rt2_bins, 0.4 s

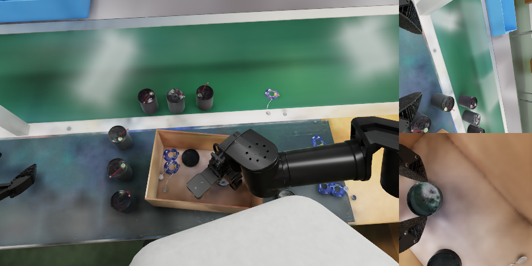R 334 -62 20, 0 -1 -100, 79 62 0, 58. L 371 463 218, 75 -26 -60, -35 -94 -2, 92. Camera 148 28 861, 38 -2 -93, -7 -100 0

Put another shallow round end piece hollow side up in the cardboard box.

0 128 128 127 128 128 128 108 128 128 128 128 128 128 6
